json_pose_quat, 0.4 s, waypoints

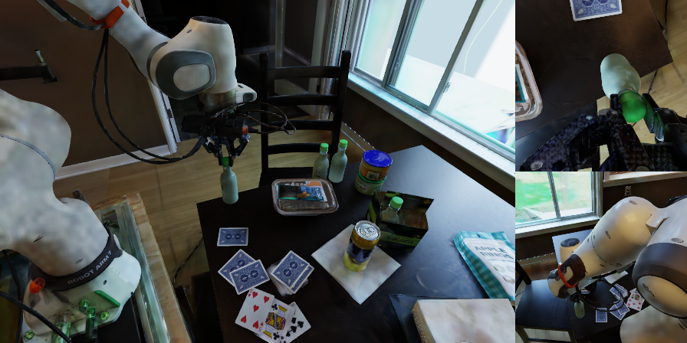R 362 118 194, -2 2 -100, -75 66 3, 25. Camera 161 -405 629, 38 66 -65, 85 -52 -3
{"arm": {"position": [0.362, 0.118, 0.194], "rotation": [0.004, 0.414, -0.910, -0.014], "gripper": 0.025}}

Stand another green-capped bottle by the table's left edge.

{"arm": {"position": [0.361, 0.116, 0.167], "rotation": [0.001, 0.407, -0.913, 0.000], "gripper": 0.000}}
